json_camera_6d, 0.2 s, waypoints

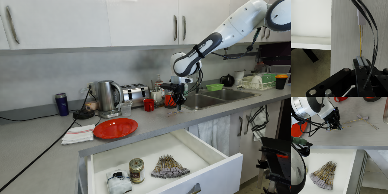R 218 76 907, 8 97 22, -42 -17 89, 2. Camera 383, -7 -97 -24
{"arm": {"position": [0.218, 0.076, 0.907], "rotation": [-0.903, 0.163, -0.396, -0.421, -0.166, 0.892], "gripper": 0.002}}

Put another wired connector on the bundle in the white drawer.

{"arm": {"position": [0.180, 0.095, 0.830], "rotation": [-0.621, 0.203, -0.757, -0.780, -0.074, 0.621], "gripper": 0.000}}
